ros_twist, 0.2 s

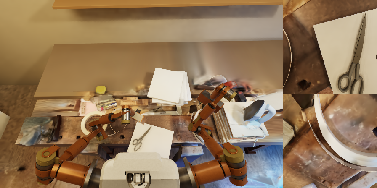R 431 -460 234, 1 1 -100, -72 -70 -1, 84. L 358 27 223, 17 -17 -97, -52 -85 6, 84. Camera -88 -22 1299, 52 2 -85, 0 -100 -2

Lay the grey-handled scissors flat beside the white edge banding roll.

right_twist: {linear: {x: 0.000, y: 0.000, z: 0.000}, angular: {x: 0.00, y: 0.00, z: 0.00}}
right_gripper: {position: 0.084}
left_twist: {linear: {x: -0.243, y: -0.099, z: -0.147}, angular: {x: 0.42, y: 0.32, z: -0.46}}
left_gripper: {position: 0.084}
